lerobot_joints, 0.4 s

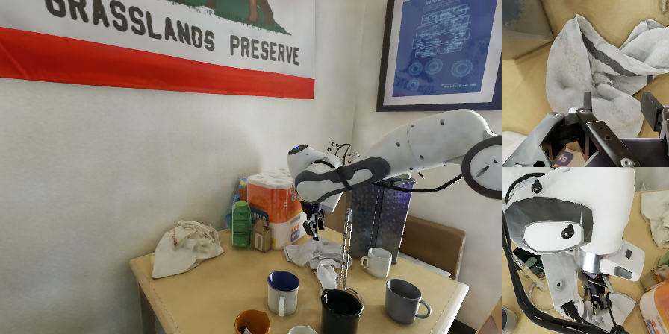R joints -8 55 7 -60 -30 109 -10, 758 -136 150, -6 -36 -93, -29 90 -33, 53. Camera 257 577 573, 77 -60 -21, -61 -79 2
{"j1.pos": -8.2, "j2.pos": 54.7, "j3.pos": 7.4, "j4.pos": -60.0, "j5.pos": -29.5, "j6.pos": 109.4, "j7.pos": -9.8, "grip.pos": 60}

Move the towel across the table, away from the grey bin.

{"j1.pos": -6.7, "j2.pos": 64.0, "j3.pos": 5.3, "j4.pos": -48.6, "j5.pos": -30.6, "j6.pos": 106.7, "j7.pos": -9.1, "grip.pos": 60}
